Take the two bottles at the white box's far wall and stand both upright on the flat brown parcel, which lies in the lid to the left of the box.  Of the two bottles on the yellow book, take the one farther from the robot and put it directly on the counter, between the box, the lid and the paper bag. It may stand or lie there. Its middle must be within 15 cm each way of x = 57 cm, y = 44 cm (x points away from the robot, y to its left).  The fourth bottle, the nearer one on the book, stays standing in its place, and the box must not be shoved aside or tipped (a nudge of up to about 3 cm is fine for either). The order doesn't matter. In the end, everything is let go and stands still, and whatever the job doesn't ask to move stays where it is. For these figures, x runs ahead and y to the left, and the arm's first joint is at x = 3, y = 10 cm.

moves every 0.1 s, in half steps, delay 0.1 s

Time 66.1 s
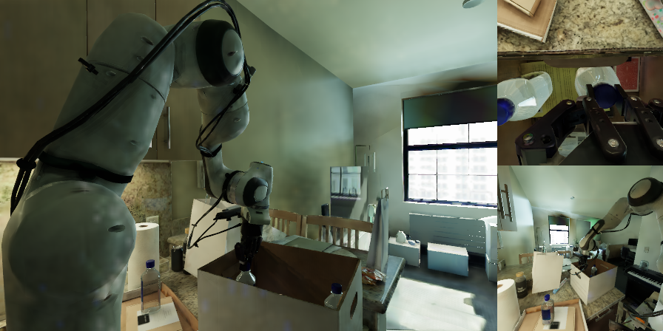C499 R498583450483598511555500584030e473447356

R528358469
R516324470
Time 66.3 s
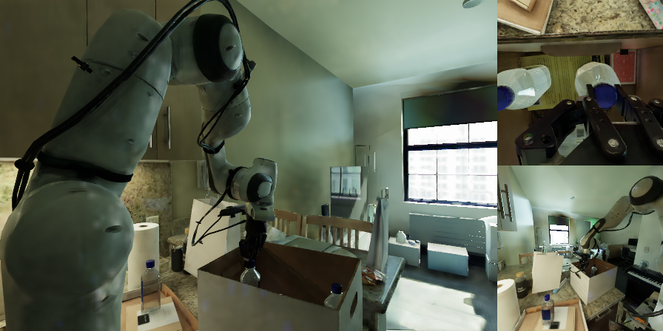C499 R503576449484598511555500583030e471445353

R503300475500494504490
R493294477502492505490
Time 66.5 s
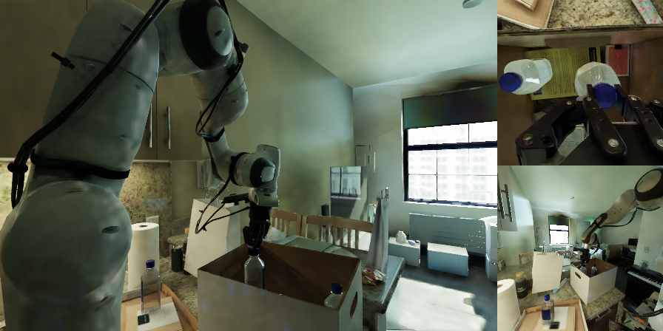C499 R505563448485598510555500583030e466442349

R484296482502486505490
R480300486504482506490
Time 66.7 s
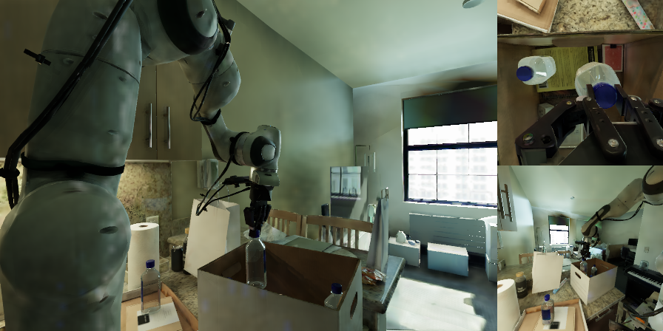C499 R505547448485598510554500584030e461439344

R464310501503476508490
R451316515503472508490
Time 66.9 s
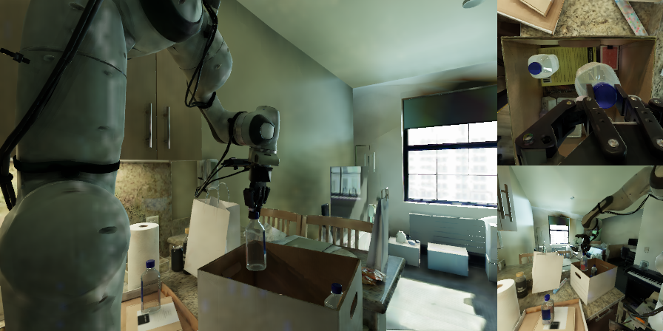C499 R504533448486599509551499586030e456437341

R420346545503468508490
R392374572502466510490
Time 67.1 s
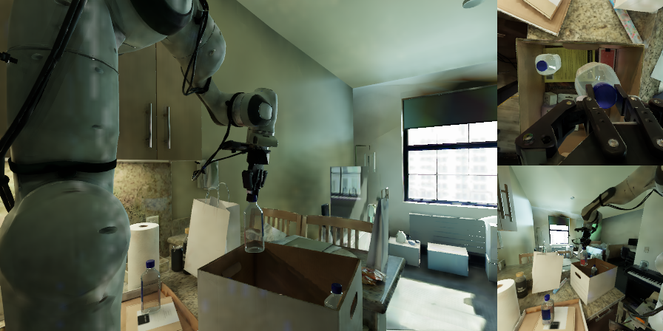C499 R501520449486599508546499589030e454437340

R364424596502464510490
R351464610500462509490
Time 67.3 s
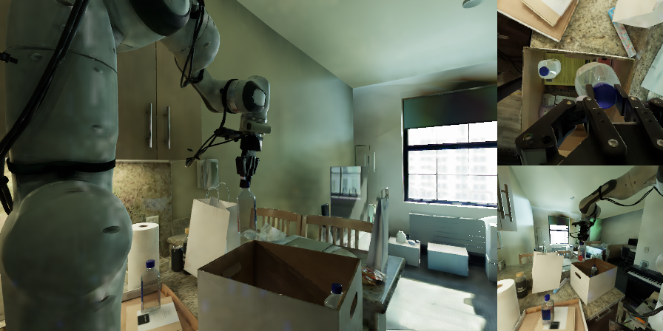C499 R495513454485598509540498591030e454437340

R359518611498464508490
R371558608497466507490
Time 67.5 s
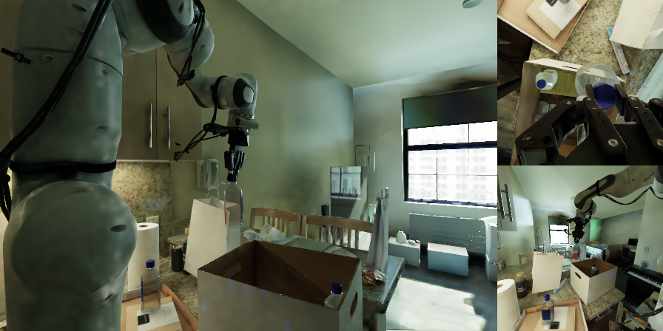C499 R480510463483598508530498595030e455438344

R402608589495468506490
R428642575497470505490
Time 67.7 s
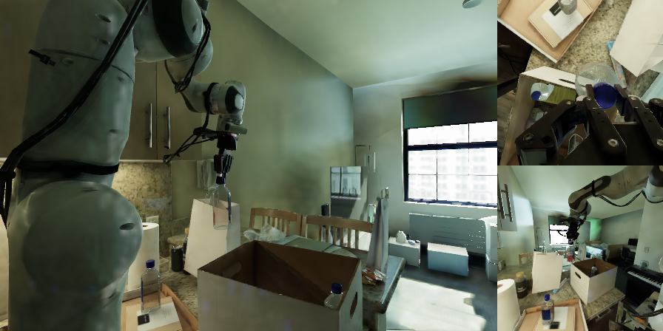C499 R471516470482598505522499598030e457440350

R453666555499472506490
R464678541500474504490
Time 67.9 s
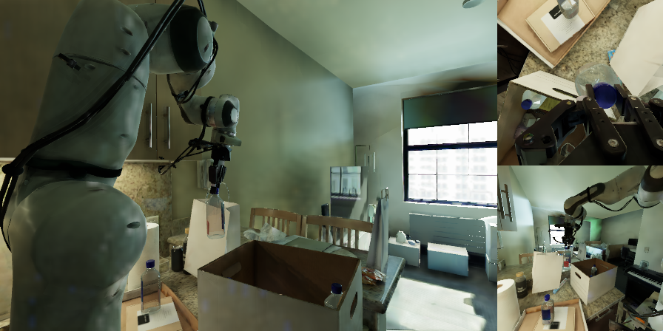C499 R467528475481598503516500599030e461444356

R474682523500474504490
R479682512503476503490
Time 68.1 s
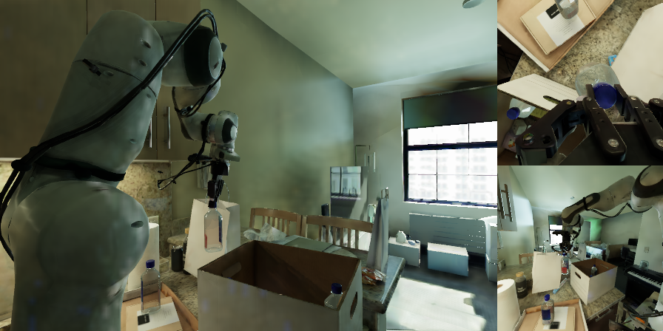C499 R465543477480598501512501599030e464447361

R484682506503482503490
R490680502504486502490
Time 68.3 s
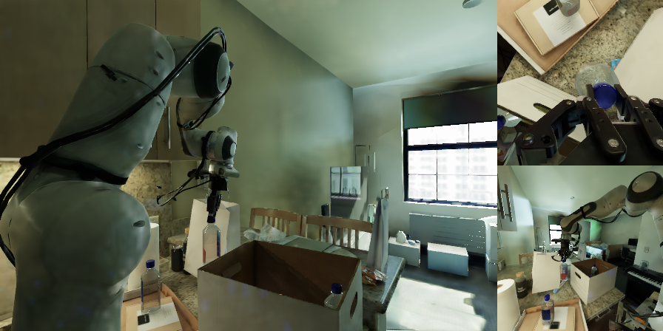C499 R464557478480598500508501600030e467451366

R495670497502490501490
R495660497502492501490
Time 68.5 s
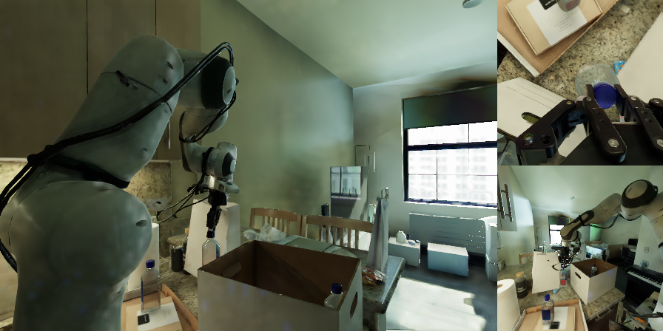C499 R463567479480598500507501600030e469454369

R497634497502492501490
R496612498504494502490
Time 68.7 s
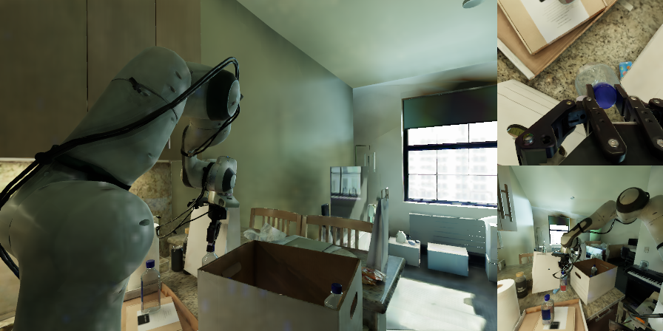C499 R463583478480598500506502600030e471460375

R498576499504494502490
R499550497502494501490
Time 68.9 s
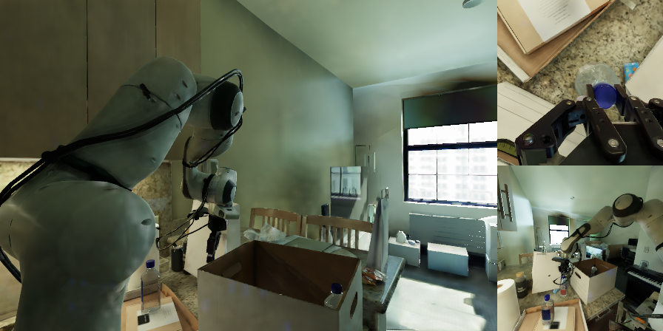C499 R463591478479598500506501600030e472463377

R499522497503494499490
R500504500503494499490
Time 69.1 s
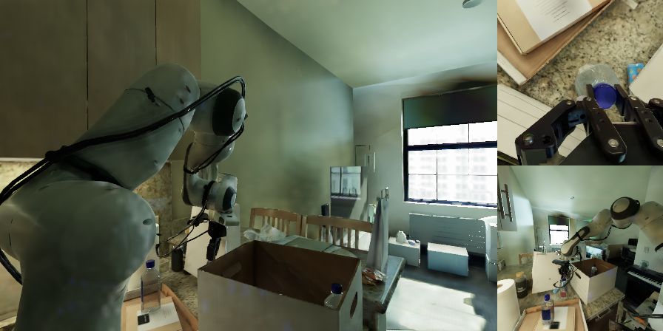C499 R463594478479598500506502600029e473465379

R500498500503494499490
R501500498503494499490
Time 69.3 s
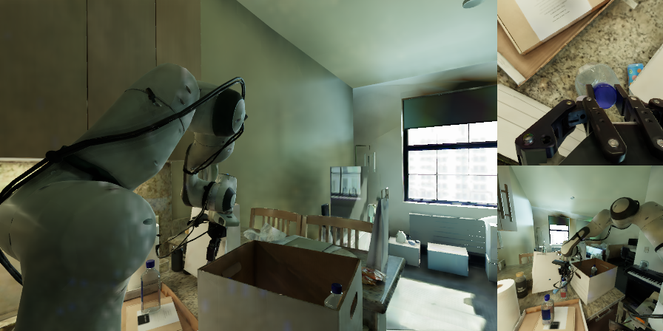C499 R463594478479598500506501600029e473465379

R501500498502494501490
R501500498502494501490
hold
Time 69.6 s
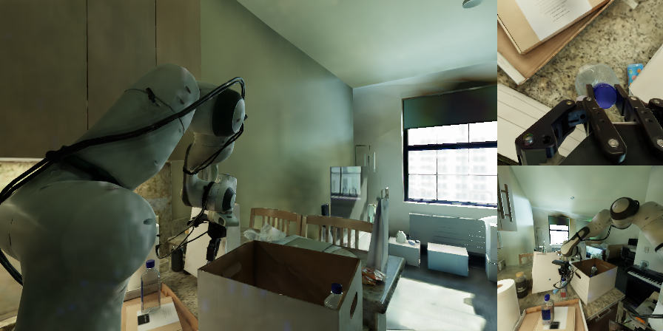C499 R463594478479598500505501600029e473465379

hold
hold
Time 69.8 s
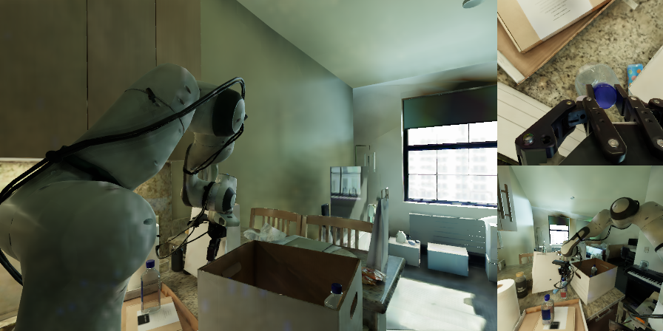C499 R463594478479598500504501600029e473465379

hold
hold
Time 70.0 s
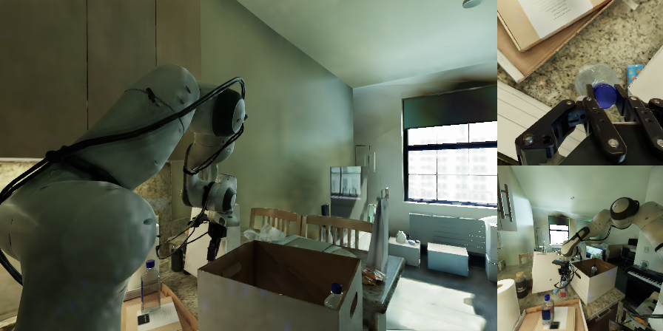C499 R463594478479598500503500600029e473465379

hold
hold
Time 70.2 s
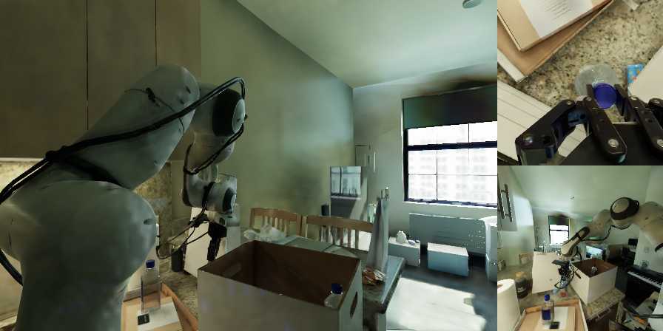C499 R463594478479598500503500600029e473465379

R497498497500502500522
R497498497500502500522
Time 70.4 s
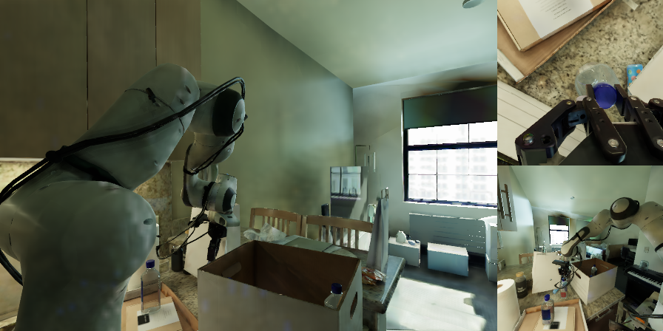C499 R463594478479598500503500600029e473465379

R497476497500502500522
R497452497500502500515
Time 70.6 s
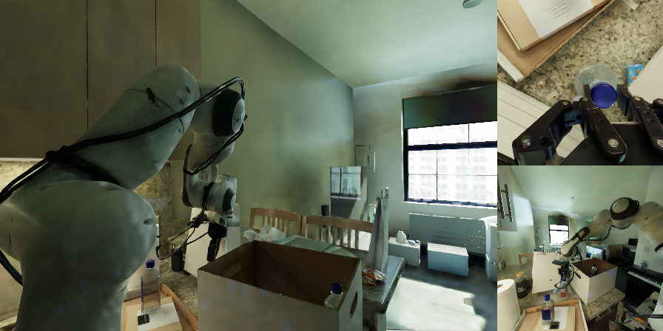C499 R463594478480598500503500600041e472465379

R502408496500500500506
R503370493
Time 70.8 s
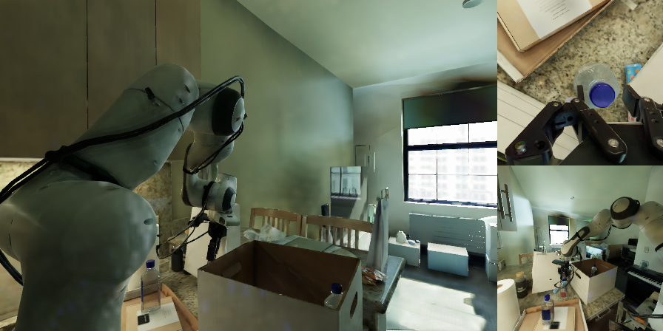C499 R463591479480598502504499600052e472463378

R518338475498496490500
R535318461499494482500
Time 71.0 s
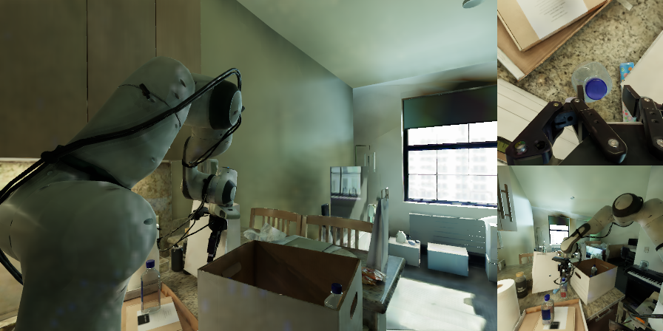C499 R464584480480598502504499600052e470460375

R570328438499490473500
R599348413498488466500
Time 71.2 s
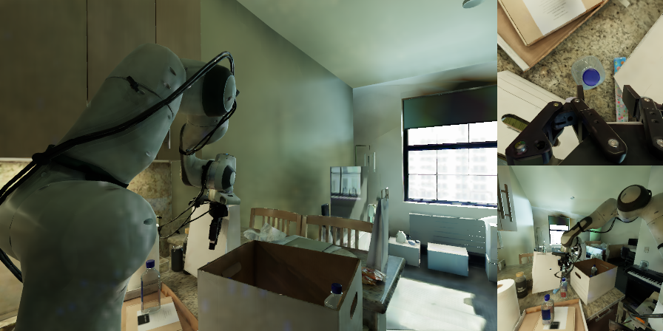C499 R466571480485599503502497600052e467455370

R631392391499486460500
R653428377498484453500
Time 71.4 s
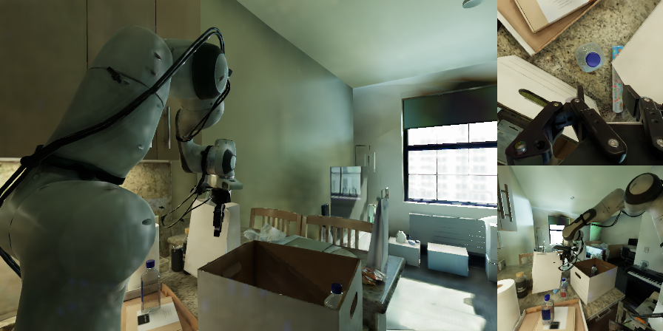C499 R475558474494600504498495600052e463447362

R663462370497484450500
R664482373499482449500
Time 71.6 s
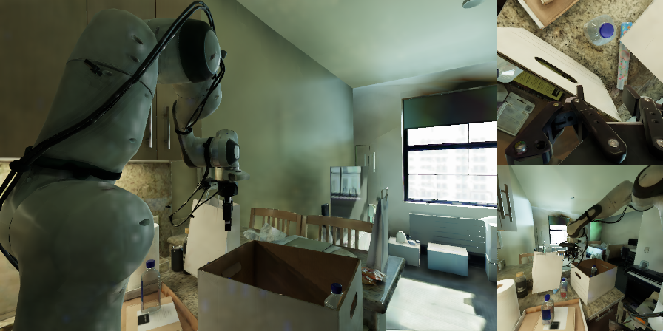C499 R488554466505600504495497600052e461443355

R661492378502482448500
R659496379502482448500
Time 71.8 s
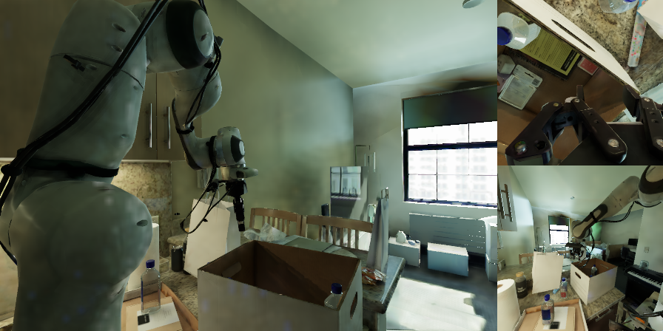C499 R501553458518598505490497599052e459441350

R657498383503482451500
R655498386503484455500
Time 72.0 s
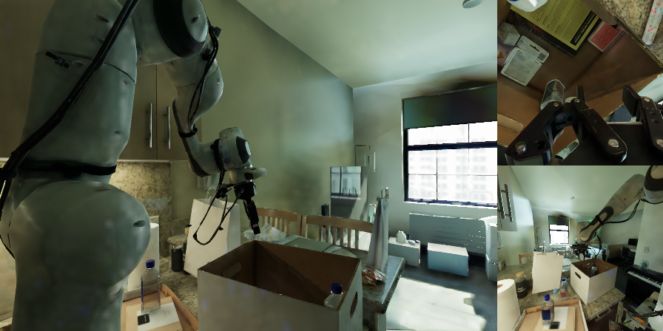C499 R510554452526596506487497599052e458439347

R654510395503486460500
R654524404503488464500
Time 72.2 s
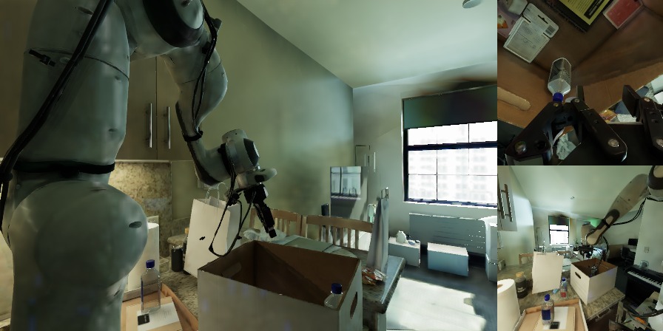C499 R522554444536593508482498598052e458438344

R650552422503494475500
R645576439500496485500
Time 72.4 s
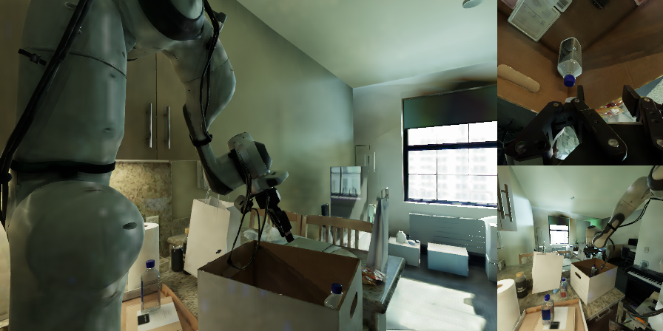C499 R537557434546588511478500598052e461438342

R629598469502498492500
R615614493
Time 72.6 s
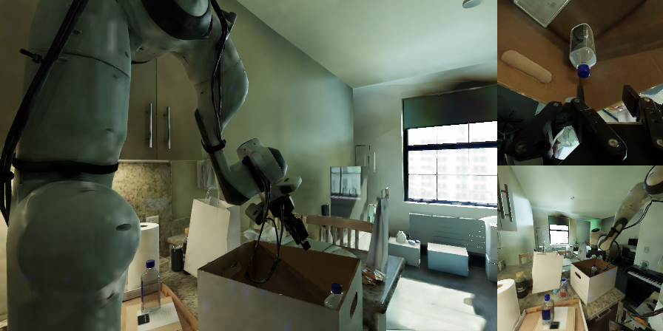C499 R544561430547587511478500597052e464439343

R594606517
R577594529
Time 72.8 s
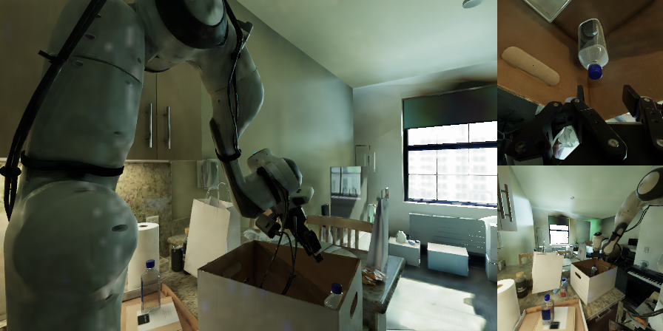C499 R553570426548587511477501597052e472443347

R553562533
R537532530
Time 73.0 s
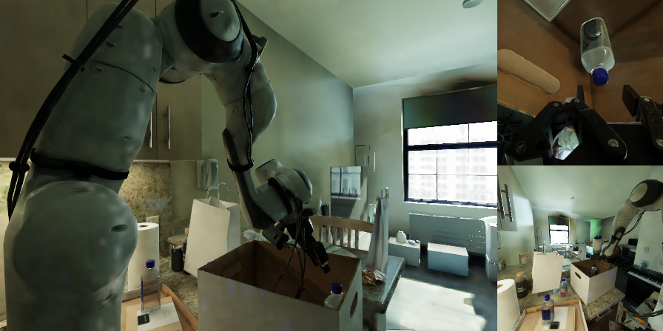C499 R556575427547588510477501597052e476445350

R525512527
R519500520
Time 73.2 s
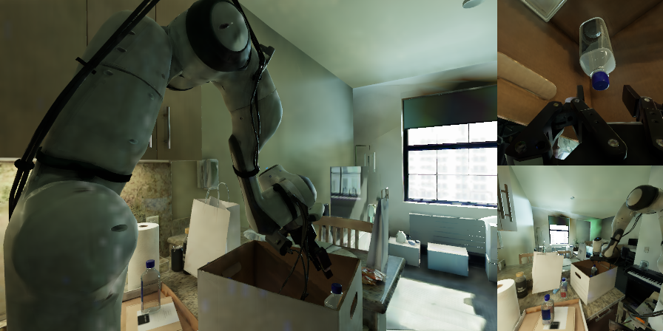C499 R557578428547588511477501597052e478447352

R517498516
R515498516
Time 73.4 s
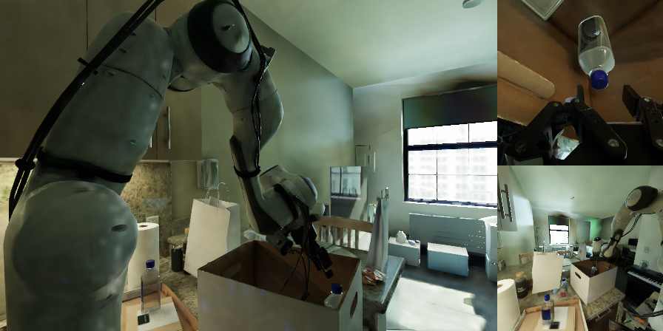C499 R558578429547587511477500597052e479448352

R512502512
R508504510
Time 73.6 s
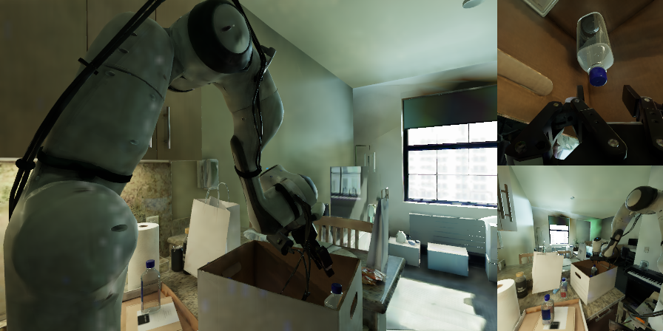C499 R559577430549587512477500597052e479448352

R505504504
R502504501
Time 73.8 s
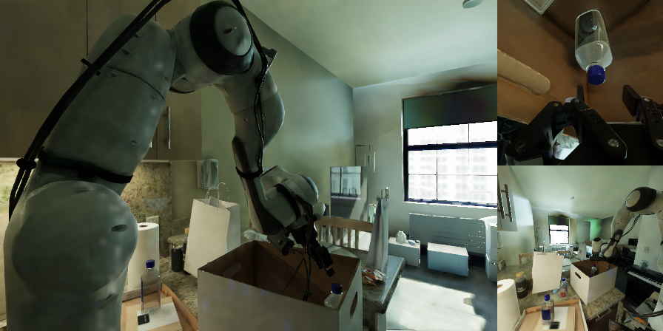C499 R559578431549587512477500597052e479449353

hold
R502498496
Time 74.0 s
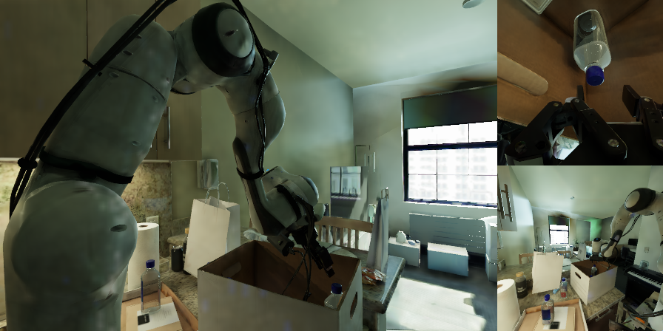C499 R560578431549587512477499597052e480449353

R500498496
R499496497
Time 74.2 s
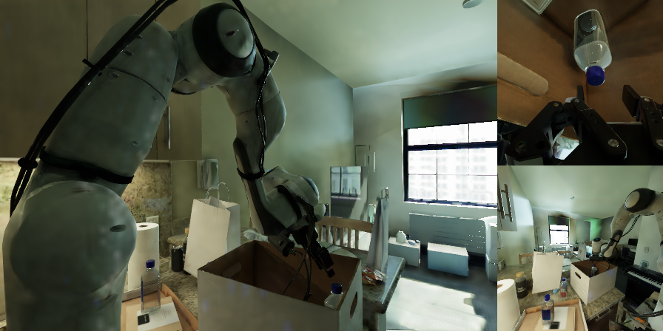C499 R560578431549587512477499597052e480449353

R499498497
R499498497
R499498497
R499498497
R499498497
R513520501
R524544505
R536566508
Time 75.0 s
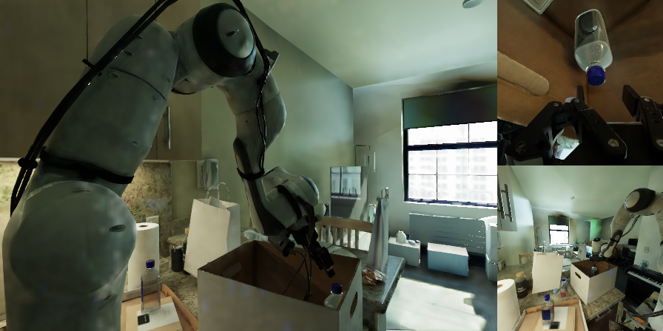C499 R560579431549586511477500597052e481450354

R545580512
R543578517
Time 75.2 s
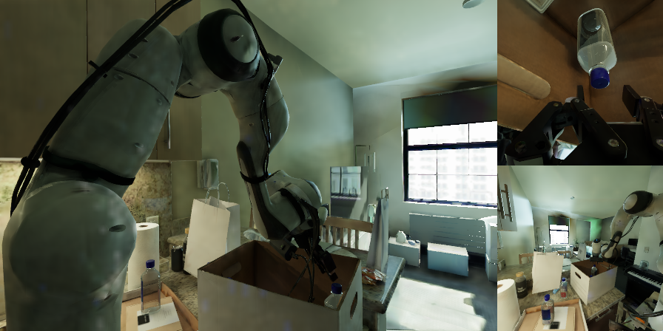C499 R563584430549586510478502597052e484452356

R536568523
R523546522
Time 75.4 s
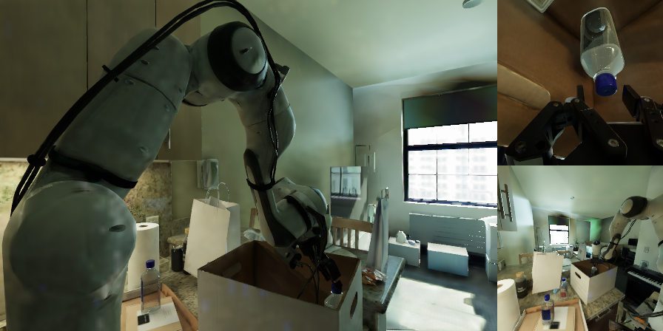C499 R565588430549587509478502598052e486455357

R512526521
R507512519
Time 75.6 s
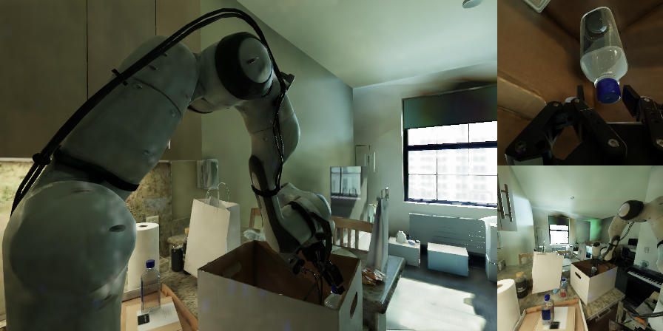C499 R567592431549587509478502598052e488457359

R502504514
R500504513
